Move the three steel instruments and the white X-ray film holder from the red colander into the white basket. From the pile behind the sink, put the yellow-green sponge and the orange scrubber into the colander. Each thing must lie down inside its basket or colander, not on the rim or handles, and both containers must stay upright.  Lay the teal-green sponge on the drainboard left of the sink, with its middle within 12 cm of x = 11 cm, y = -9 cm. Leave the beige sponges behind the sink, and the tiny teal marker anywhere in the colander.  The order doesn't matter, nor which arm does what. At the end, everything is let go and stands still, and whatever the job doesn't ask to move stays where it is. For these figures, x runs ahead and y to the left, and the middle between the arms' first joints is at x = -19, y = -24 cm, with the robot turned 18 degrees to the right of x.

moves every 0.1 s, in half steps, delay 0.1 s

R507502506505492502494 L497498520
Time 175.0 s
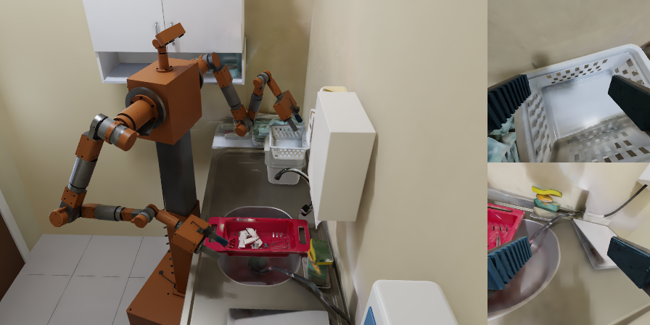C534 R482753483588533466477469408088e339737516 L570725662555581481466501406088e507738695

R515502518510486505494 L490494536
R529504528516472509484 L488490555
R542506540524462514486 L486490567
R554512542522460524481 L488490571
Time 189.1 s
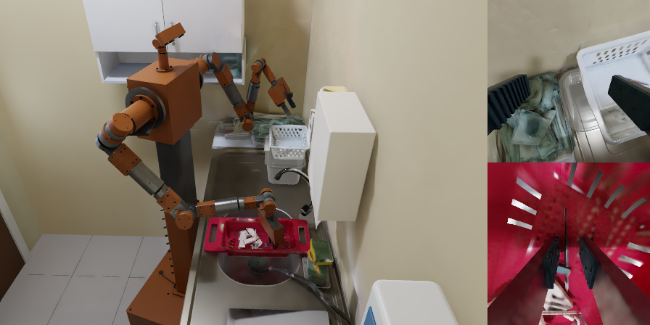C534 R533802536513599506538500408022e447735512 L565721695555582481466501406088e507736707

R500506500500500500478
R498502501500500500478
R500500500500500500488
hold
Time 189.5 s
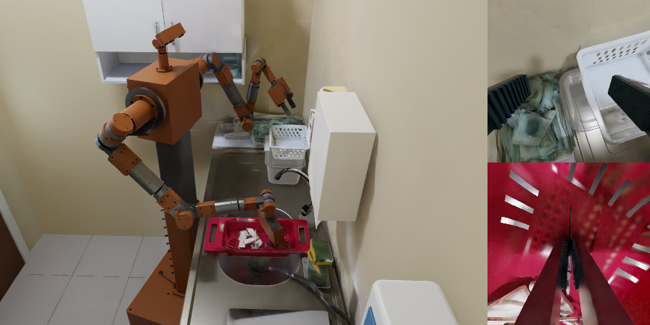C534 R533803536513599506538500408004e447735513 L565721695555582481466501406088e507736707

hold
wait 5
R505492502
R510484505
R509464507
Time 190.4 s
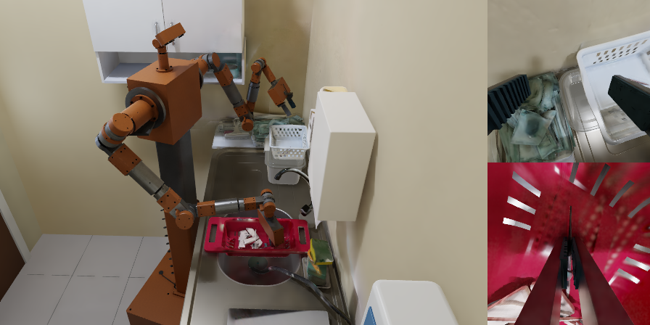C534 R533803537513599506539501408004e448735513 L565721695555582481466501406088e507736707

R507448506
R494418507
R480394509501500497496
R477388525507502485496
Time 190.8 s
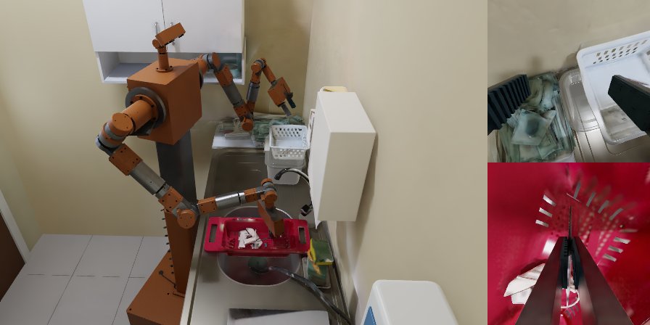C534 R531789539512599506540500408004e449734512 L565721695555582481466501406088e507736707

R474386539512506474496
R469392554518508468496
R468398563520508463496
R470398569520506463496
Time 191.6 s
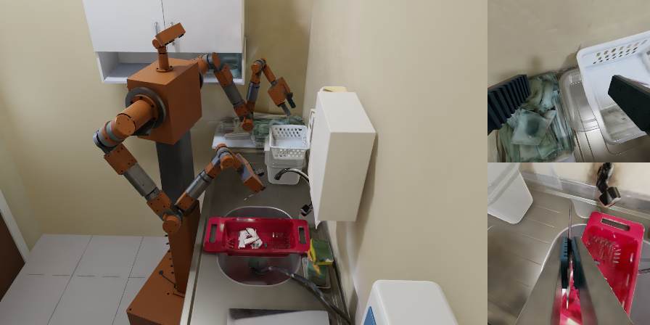C534 R521743566557578527535507407004e435743521 L565721695555582481466501406088e507736707

R516430607513486478496
R531440612509480484497
R538452614504476488497
R544456614503474490497
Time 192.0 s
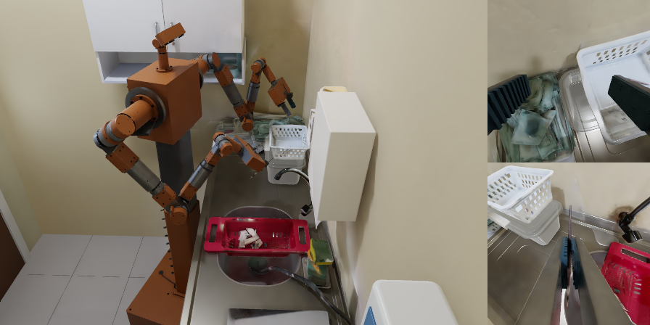C534 R526728589564566540546509412004e439741532 L565721695555582481466501406088e507736707

R547458615501472491497
R547460615501472491497
R547460615501474491497
R548460614501474491497
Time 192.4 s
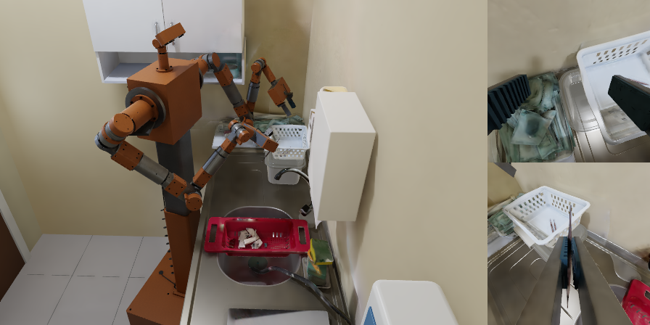C534 R537720614558561554564506424004e451732541 L565721695555582481466501406088e507736707

R547460615502472493497
R546462613502474493497
R545466611501474491497
R536506591498480494497
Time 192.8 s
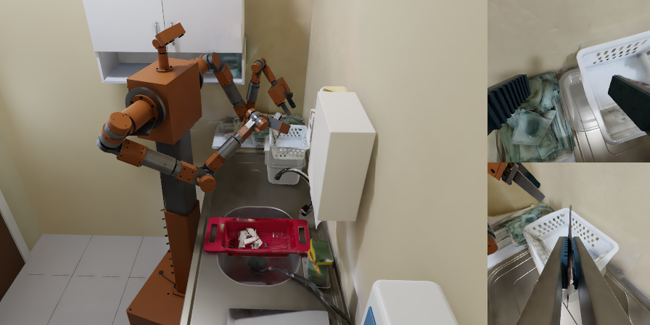C534 R547712639549556566579502439003e461719551 L565721695555582481466501406088e507736707

R528544571496486500497
R515574541495492504497
R506588517493498505497
R503574508495500504497
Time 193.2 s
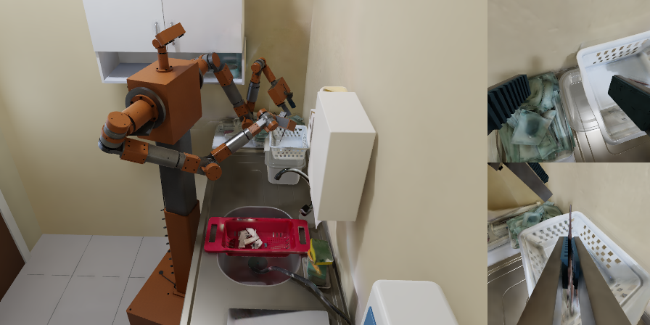C534 R553722652544558569584500446003e465712558 L565721695555582481466501406088e507736707

R501558504497500503497
R501542504e502502493
R501532504496500501497e505498492
R502524499
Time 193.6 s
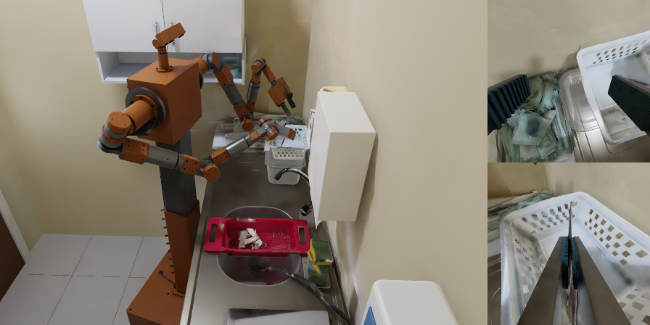C534 R553734654542560568585500447003e463715558 L565721695555582481466501406088e507736707

R500516500
R500508500501500502527
R500502500501500502527
R500500500500500500519
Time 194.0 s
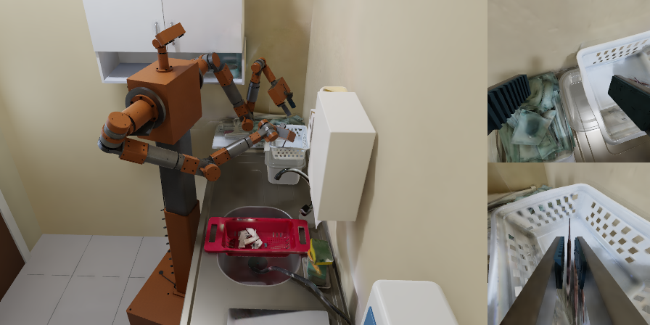C534 R553736653542561567585500447017e463714558 L565721695555582481466501406088e507736707

R500500500500500500507
hold
hold
hold
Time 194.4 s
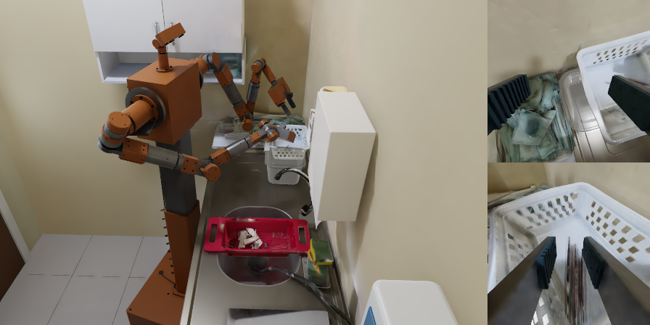C534 R553736653542561567585500447029e463714558 L565721695555582481466501406088e507736707

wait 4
R499480498
R499460496501500497500
R498424494505500496500
R495396493507500495500
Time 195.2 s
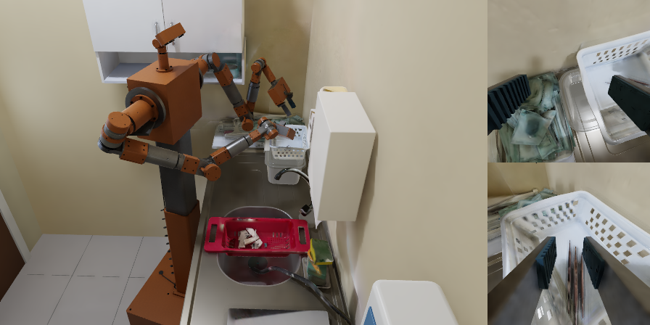C534 R552728653542560568585501447029e464713556 L565721695555582481466501406088e507736707

R489400476505498496500
R480412463503496497500
R464458432499492498507
R448502406494488500507
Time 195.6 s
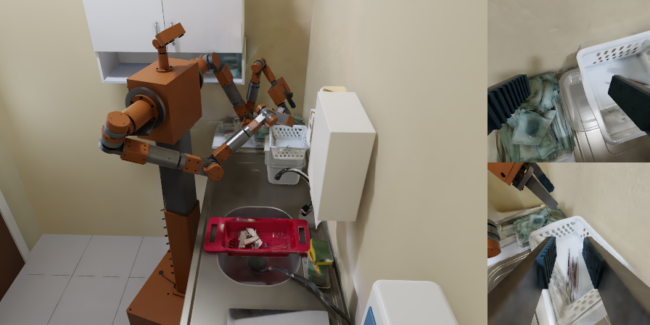C534 R547708645541557572587499451034e467713550 L565721695555582481466501406088e507736707

R446528394492488501508
R444536393492488501506
R443538391491488503508
R443538391491488503506
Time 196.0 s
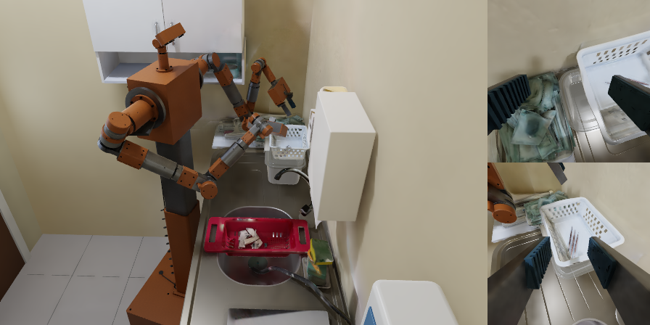C534 R536715624533562571591498459043e464721536 L565721695555582481466501406088e507736707

R443538391492488503507e466540436
R441538392492488503506e462536437
R442536394491488503508
R444536393490488502506
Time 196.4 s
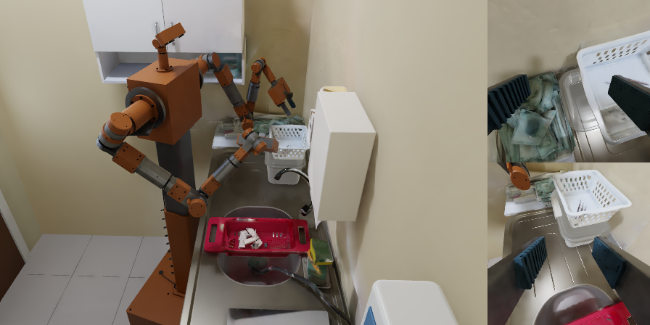C534 R522723601524567570595498469054e457728521 L565721695555582481466501406088e507736707

R444540393492486501507
R445546392491486503505
R452558394491488503506
R459568400490488502500
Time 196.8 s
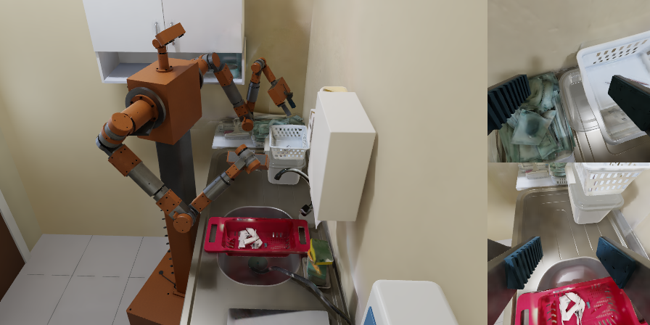C534 R509734576515573567598497482064e446733503 L565721695555582481466501406088e507736707

R470584407491486503500
R481594413491486503500
R487602419489488504500
R492606426491488503500
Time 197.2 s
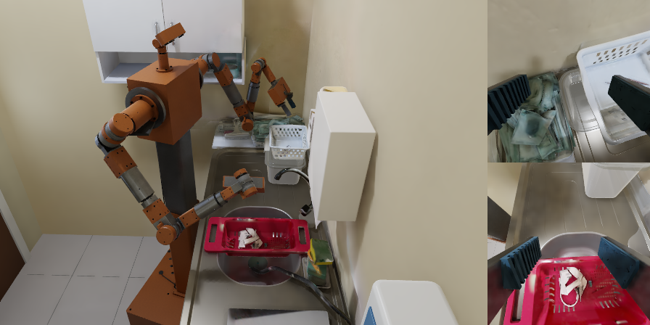C534 R504753557506578562600497493066e436736491 L565721695555582481466501406088e507736707

R494608436493488505500
R493610441493492505500
R497596456496496501500
R497582469
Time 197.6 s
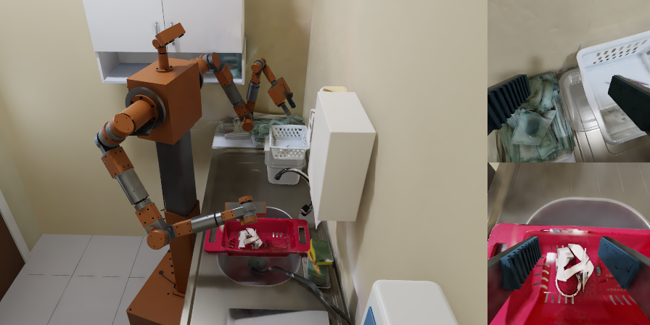C534 R503773546501580559600499500066e430737487 L565721695555582481466501406088e507736707

R495558481
R496540489
R499520496
hold
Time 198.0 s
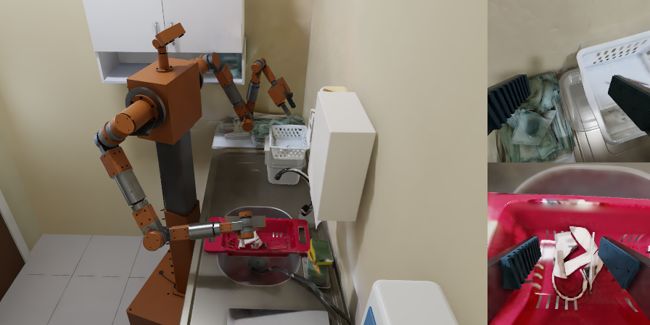C534 R503785542501581559600499500066e426739486 L565721695555582481466501406088e507736707

hold
hold
R496514500499500503500
R492528501
R492534503
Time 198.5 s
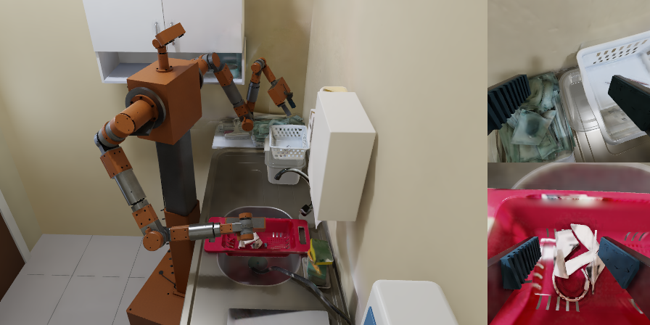C534 R502787542500581559600500500066e426739486 L565721695555582481466501406088e507736707

R494536500
R496530500
R498524501
R500518500
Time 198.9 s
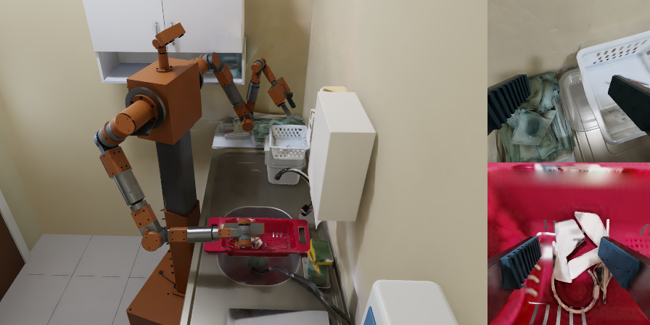C534 R501794541500581559600500500066e424740487 L565721695555582481466501406088e507736707

R498514501
R498506501500500500460
R500500500500500500460
R500500500500500500460
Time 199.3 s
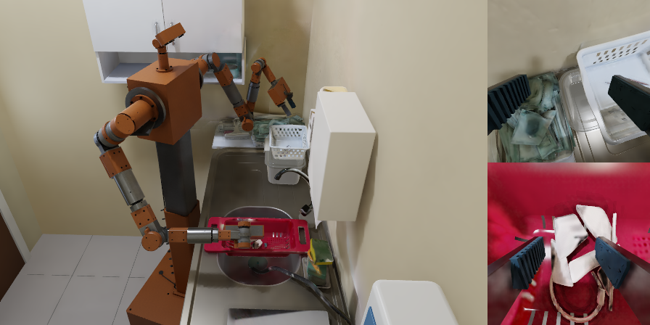C534 R501796541500581559600500500054e424741488 L565721695555582481466501406088e507736707

R500500500500500500460
R500500500500500500460
R500500500500500500460
hold
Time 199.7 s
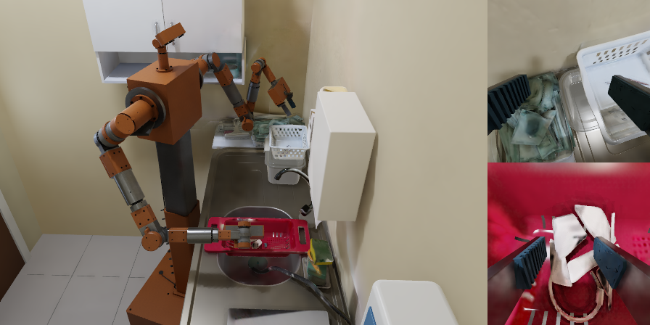C534 R501796541500581559600500500052e424740488 L565721695555582481466501406088e507736707

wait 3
R502490499
R503480501
R504464499
R506450498
R510420498
R510396498
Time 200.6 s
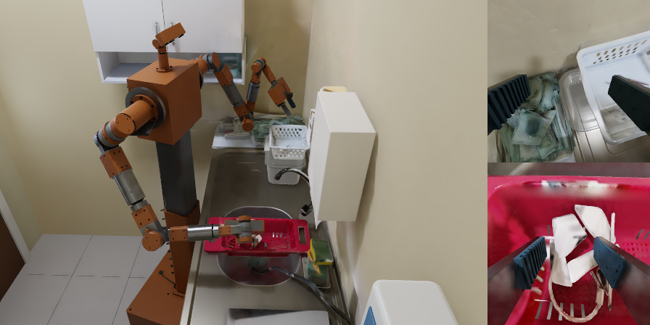C534 R501785542499581559600501501052e427739487 L565721695555582481466501406088e507736707

R516386515501504497490
R519384534503508497490
R522392554506512498490
R524400572508514497490
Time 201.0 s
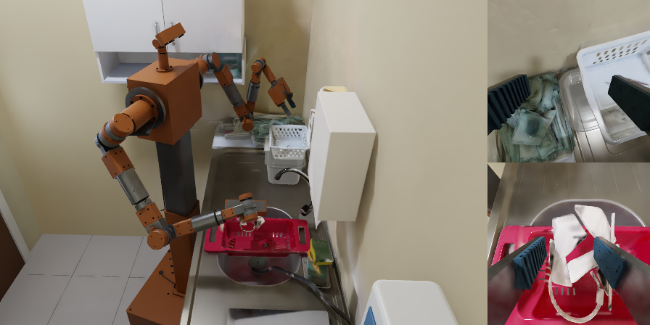C534 R505761548503580560600501494052e434735488 L565721695555582481466501406088e507736707

R529408583507514495490
R532412588507516495490
R534416592508516497490
R535418594508514497490
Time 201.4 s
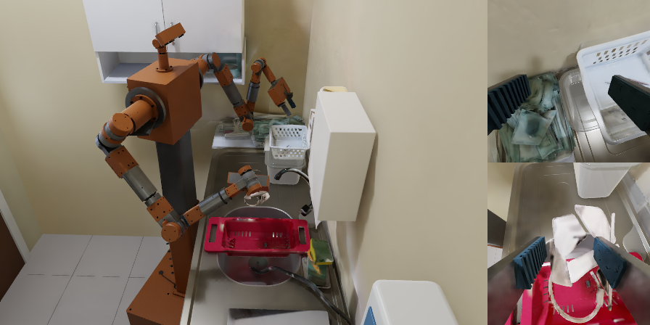C534 R511742567512576563598500482052e445733498 L565721695555582481466501406088e507736707

R537420595507514495490
R540424598507516495490
R544434603508516497490e547476583
R547442604508516497490e543474587
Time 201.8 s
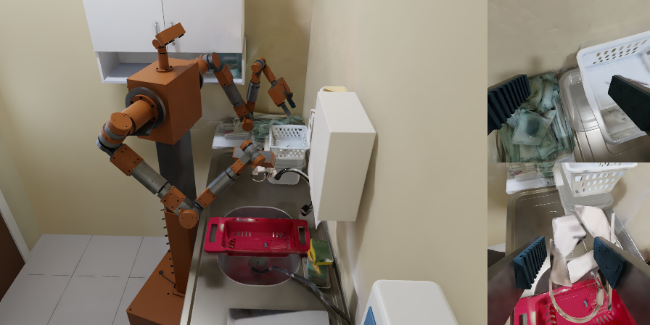C534 R519727585521573565596499470052e455728511 L565721695555582481466501406088e507736707

R550452607508516497490
R553460610508514497490
R558470611508514497490
R560478610508516497490
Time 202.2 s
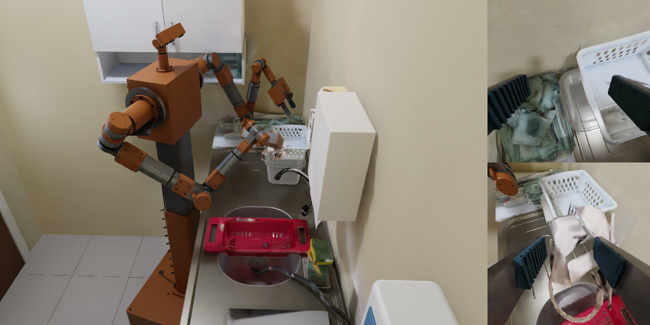C534 R532718608531569565591499458052e463722528 L565721695555582481466501406088e507736707

R560480610508514497490
R560482610508514497490e512464589
R559486608506516498490e508460591
R557488609506514498490
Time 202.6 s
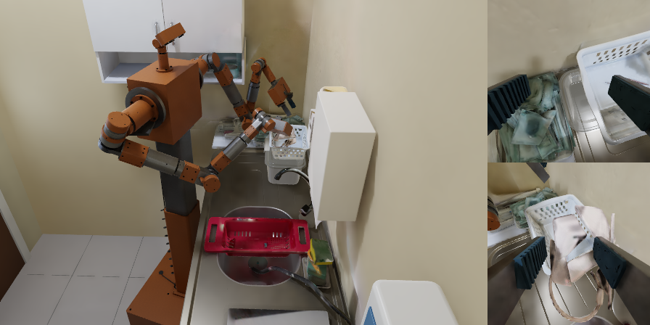C534 R546714631541565564585499447052e466715546 L565721695555582481466501406088e507736707

R545526588504510500490
R532566565499506503490
R516582537495504504490
R506586515495500504490
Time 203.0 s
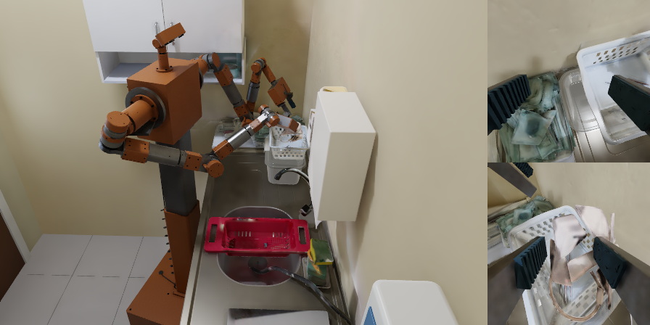C534 R556722648546564561580500440052e467709558 L565721695555582481466501406088e507736707

R502572506
R501554504497500503490
R501540504
R501530504
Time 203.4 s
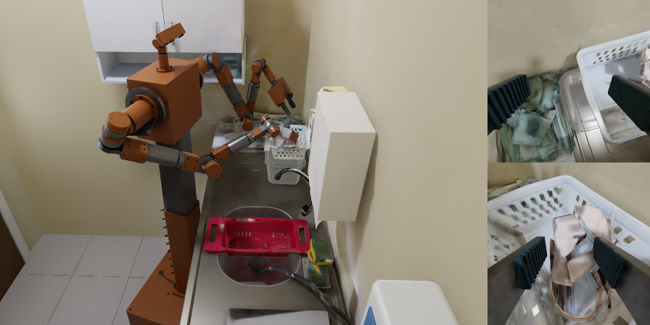C534 R557737649545567559580500440052e464712560 L565721695555582481466501406088e507736707

R501524502
R500516500
R500508500499500503516
R500502500498500501516e507494495
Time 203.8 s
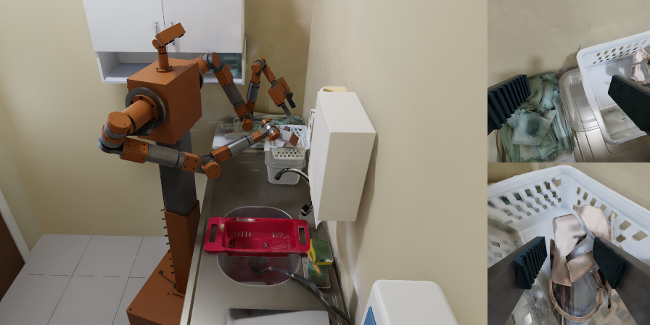C534 R558741649545567560580500440055e464712560 L565721695555582481466501406088e507736707

R500498500500500500512
hold
hold
hold
